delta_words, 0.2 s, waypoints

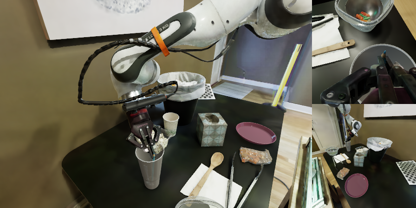R -24 384 371, 34 74 -58, -86 0 -51, 6. Camera 553, -1 46 89, 100 3 0

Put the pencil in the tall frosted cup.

R left 5 down 5 away 1 tipaway 0 open 16
